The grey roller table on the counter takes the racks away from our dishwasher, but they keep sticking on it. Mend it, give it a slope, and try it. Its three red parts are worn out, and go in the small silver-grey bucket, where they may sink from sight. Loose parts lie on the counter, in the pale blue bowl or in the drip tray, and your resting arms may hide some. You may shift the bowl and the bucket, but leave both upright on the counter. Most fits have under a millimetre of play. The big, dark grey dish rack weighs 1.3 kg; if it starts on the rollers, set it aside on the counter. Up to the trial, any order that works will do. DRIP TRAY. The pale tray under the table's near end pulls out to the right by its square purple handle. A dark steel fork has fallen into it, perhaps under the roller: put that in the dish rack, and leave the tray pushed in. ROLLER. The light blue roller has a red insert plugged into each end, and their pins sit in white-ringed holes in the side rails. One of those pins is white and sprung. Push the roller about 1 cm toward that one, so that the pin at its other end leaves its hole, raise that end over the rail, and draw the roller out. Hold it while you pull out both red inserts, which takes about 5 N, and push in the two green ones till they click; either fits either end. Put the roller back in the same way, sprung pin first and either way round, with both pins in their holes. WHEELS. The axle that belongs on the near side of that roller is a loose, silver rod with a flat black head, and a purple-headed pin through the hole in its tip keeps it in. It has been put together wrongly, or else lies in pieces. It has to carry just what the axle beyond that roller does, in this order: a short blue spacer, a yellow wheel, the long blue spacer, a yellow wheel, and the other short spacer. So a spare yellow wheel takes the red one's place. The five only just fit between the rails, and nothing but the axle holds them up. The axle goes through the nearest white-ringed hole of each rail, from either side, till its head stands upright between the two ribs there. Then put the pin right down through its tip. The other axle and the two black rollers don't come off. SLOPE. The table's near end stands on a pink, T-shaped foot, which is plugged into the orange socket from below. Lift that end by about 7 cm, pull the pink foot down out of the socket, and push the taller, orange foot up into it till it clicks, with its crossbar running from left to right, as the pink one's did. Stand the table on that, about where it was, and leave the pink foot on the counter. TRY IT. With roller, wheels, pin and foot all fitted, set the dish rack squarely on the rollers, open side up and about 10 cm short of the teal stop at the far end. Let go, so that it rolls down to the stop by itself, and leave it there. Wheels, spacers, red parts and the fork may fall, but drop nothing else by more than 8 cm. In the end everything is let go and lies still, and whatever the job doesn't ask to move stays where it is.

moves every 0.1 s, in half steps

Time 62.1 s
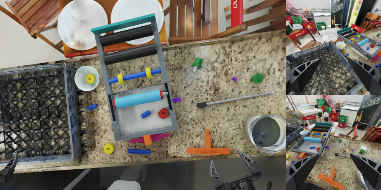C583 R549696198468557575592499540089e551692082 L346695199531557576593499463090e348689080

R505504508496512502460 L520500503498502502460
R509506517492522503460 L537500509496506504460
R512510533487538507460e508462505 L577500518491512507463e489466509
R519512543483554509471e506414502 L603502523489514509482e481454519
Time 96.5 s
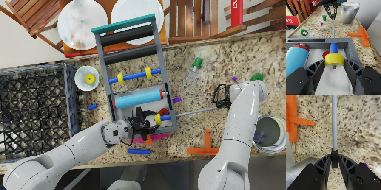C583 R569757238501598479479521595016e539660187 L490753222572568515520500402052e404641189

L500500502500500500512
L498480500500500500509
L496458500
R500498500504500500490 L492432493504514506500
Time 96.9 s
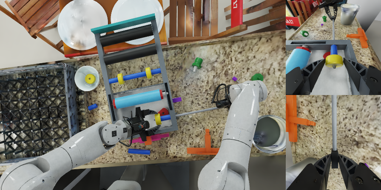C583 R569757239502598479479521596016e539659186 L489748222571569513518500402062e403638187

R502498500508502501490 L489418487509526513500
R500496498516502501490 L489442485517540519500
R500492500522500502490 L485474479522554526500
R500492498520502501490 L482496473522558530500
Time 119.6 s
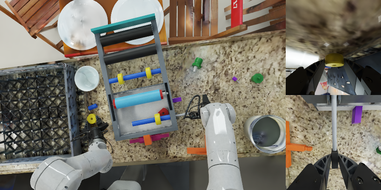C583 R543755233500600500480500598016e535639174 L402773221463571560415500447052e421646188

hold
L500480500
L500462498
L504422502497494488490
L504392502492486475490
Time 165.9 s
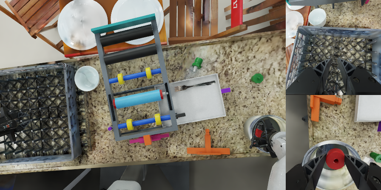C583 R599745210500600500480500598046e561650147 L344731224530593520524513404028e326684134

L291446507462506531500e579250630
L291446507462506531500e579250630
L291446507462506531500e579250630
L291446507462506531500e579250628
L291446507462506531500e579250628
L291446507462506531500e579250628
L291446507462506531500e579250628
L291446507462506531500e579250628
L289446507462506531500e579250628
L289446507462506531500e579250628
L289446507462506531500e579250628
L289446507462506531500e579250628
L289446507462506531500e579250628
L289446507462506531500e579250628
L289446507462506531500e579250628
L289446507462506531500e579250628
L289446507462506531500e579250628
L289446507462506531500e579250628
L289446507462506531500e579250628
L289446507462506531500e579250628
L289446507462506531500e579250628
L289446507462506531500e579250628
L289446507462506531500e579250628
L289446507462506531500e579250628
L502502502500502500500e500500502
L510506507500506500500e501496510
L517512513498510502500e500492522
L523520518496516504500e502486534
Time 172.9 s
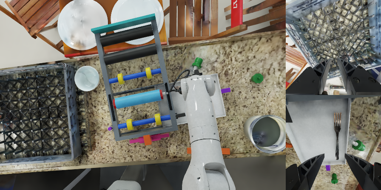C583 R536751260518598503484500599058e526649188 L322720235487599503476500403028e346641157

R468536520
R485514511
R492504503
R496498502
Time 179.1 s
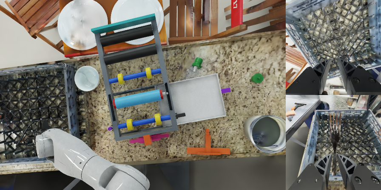C583 R362729204439579494490500600013e471648185 L322720235487599503476500403028e346641157

R443542478497500508490
R476560492e486556527
R494568498e498556530
R500568498
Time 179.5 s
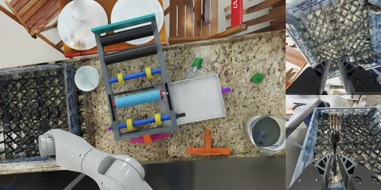C583 R357741202437577494491501600013e467658189 L322720235487599503476500403028e346641157

R500568502
R502558500
R502544500e501538514
R500522502e505526512
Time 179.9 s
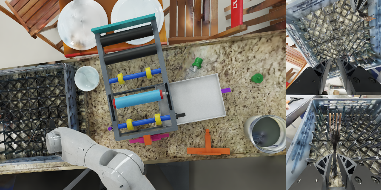C583 R357753201437577494490501600013e466665191 L322720235487599503476500403028e346641157

hold
R498494506
R500496506
R500498504
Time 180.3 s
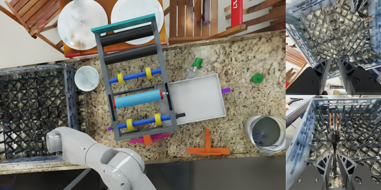C583 R357753202437577494491501600013e466666192 L322720235487599503476500403028e346641157

R500498500
hold
R502498500500500500514 L500500500500500500540
R502500500500500500514 L500500500500500500540
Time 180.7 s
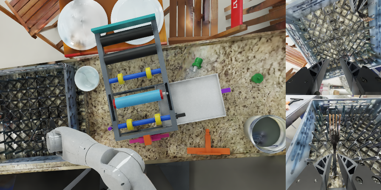C583 R357752202437577494491501600020e466665192 L322720235487599503476500403051e346641157

R508478501500500500511 L500500500500500500528
R514458501 L500500500500500500509e516486505
R541432509502498496500 Le518484507
R567418513503498492500e566442505
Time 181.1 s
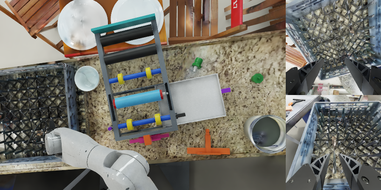C583 R363743203439579493490500599026e472658192 L322720235487599503477500403069e348639158

R596430527503498486500e578440504 L522504504500498500500
R616454530503498482500 L544508503500496498500
R628476535503498482500 L586512508500494496500
R632486536503498486500 L614516510500490494500e543466515
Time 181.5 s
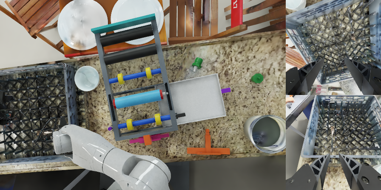C583 R387734208449585494487500599026e488647191 L334722236489599503481501402069e350637159

R634494538503500488500 L630520509500490494500e551464522
R634496538501500490500e580460478 L628522507498490498500
R634500536501500492500e576464471 L632524508498490496500
R636502538503502492500 L632524508498490496500
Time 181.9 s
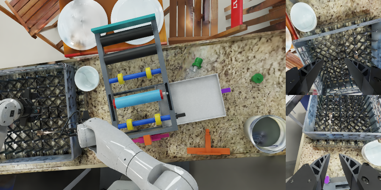C583 R414733216455589494486499599026e505640187 L362726238493600502488501401069e359632163

R634502534500502494500 L628526507498488496500
R632500536500500494500 L630528507498488496500
R632500536500500494500 L630528507498490496500
R632500536500502494500e559486464 L630528507498490496500
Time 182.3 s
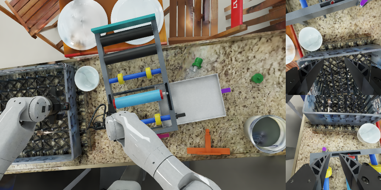C583 R441733223459591494485499599026e520638182 L390730240498600502497501400069e369631171

R632500534500502494500e551488464 L628530507498488496500
R634502536501502492500 L628532507498490496500
R634502534500502494500 L628532507500490498500
R632500536500502494500 L630532507500488498500
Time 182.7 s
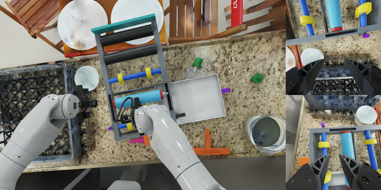C583 R468734229464593495484500599026e531637175 L417734242502600502505501400069e380634180

R632500538500502494500 L630532507498488496500
R632500538502502494500 L630532509498490496500
R632500538502502494500 L630534509498490498500
R632500536500502494500e521508489 L630534509498488498500
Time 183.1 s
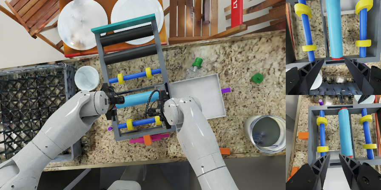C583 R495734237468595495484500599026e539640172 L445738244506600501514500401069e394639188

R632500536500502494500e516510495 L618534507500490498500
R636500536503502492500 L608532506500492498500
R634502536502502494500 L576526504500494500500
R634504536500502494500 L548522501500496500500e560512498
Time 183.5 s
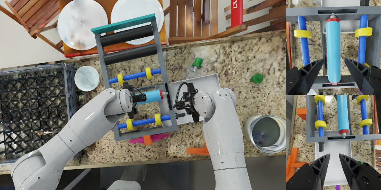C583 R522733244472596496483499599026e542644172 L464742245509600501519499402069e407645192

R634506536501502492500 L520516501e545498491
R634508534501502492500 L501510508
R632524534501500490500 L496506506
R630536533503500488500e493556548 L498508504
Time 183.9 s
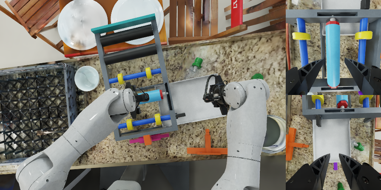C583 R549736251478597497482499598026e544653179 L466742245509600501520499402069e411645191

R618558531503500486500e488564549 L498508504
R614574526501500482500 L498508504e521496491
R593584521501500484500 L498506502e519494491
R577582520501500484500 L498502502
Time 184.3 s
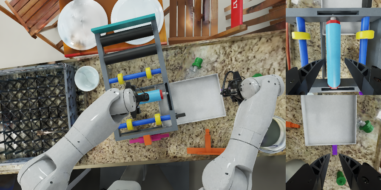C583 R570751256489599498481500598026e543668187 L466743245508600501520500402069e413644190

R551558514501498488500
R531538510500498494500
R513516509
R504508502
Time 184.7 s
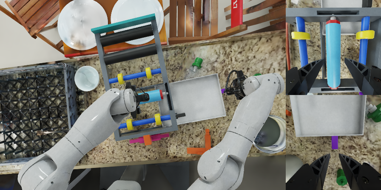C583 R576758257493600498481500598026e541679191 L466743245508600501520500402069e413644190

Re498492500
hold
hold
hold
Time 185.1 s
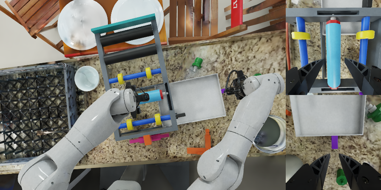C583 R576758257493600498481500598026e541679191 L466743245508600501520500402069e413644190

hold
hold
hold
hold
R498518500500500500474 L500514502
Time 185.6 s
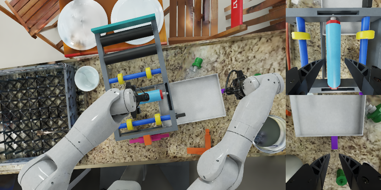C583 R576758258493600499480500598020e541679191 L466744245508600502520500402069e413645190

R496536500500500500474 L500530502
R486542493498500500487 L500548498
R479536490 L500556496
R449516486 L498550494
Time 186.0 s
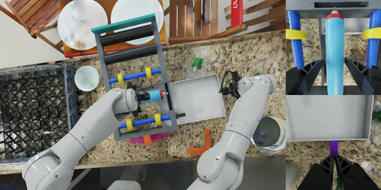C583 R573764258492600499480499598000e541679191 L466751246509600503520501402069e414648192

R427504483 L498540494
R401498477 L500522496
R390502472 L500508496
R384500472
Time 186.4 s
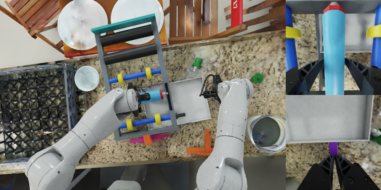C583 R552765254493600499481499598000e537661188 L466756245508600502520500402069e414650193

R384500472e458440497
R384500472e456448499
R388500472
R395500476
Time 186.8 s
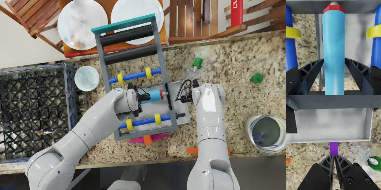C583 R529765249493600499481500598000e529651188 L466756245508600502520500402069e414650193

R405500479
R435500485
R457500491
R476500496
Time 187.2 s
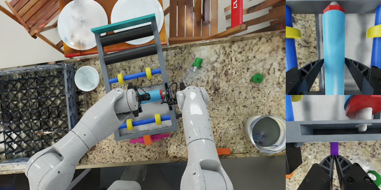C583 R517765246493600498480500598000e525648188 L466756245508600502520500402069e414650193

R482500497
R494498500
hold
R506496502
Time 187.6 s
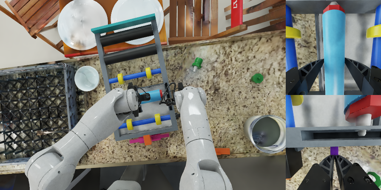C583 R516765246493600498480500598000e525647188 L466756245508600502520500402069e414650193

R514494503
R514496503
R508498501
hold
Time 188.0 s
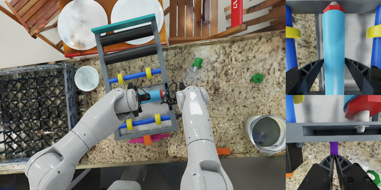C583 R518764246492600499480500598000e525647187 L466756245508600502520500402069e414650193

hold
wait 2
R510482501500500498540 L500500500500500500460
R514464501500500498540 L500500500500500500460
R510438503506486498529 L500500500500500500460
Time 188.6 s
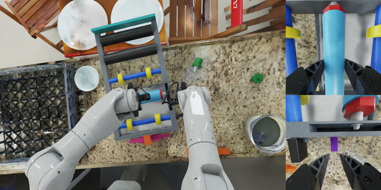C583 R520759246494600499478500598034e525644185 L466756245508600502520500402052e414650193

R504422498508472495510 L500500500500500500460
R489432491515456491500 L500500500500500500460
R477452486517442489500 L500500500500500500460
R471470480517438489500
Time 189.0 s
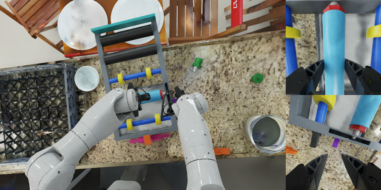C583 R517747245499600509445492583040e524634176 L466756245508600502520500402052e414650193

R471480484517438487500
R469492480517438487500
R469496482517438489500
R469500480517438489500
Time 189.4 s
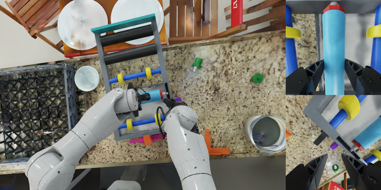C583 R512745242502597523413490548040e523629169 L466756245508600502520500402052e414650193

R469500480517438489500
R469500480517438489500
R469500482517440489500
R473502482515446491500
